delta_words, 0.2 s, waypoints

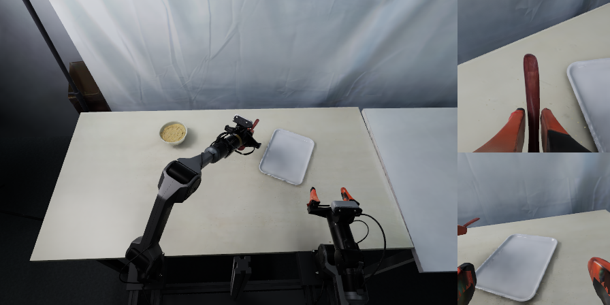R 336 809 372, -1 15 99, 100 9 -1, 100. L 99 917 699, 48 51 71, 82 1 -57, 10. Camera 1021, 1 84 54, 100 -1 0

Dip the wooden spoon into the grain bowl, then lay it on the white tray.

R right 0 L right 32 down 8 near 10 tipnear 2 cw 2 tipleft 1 close 10
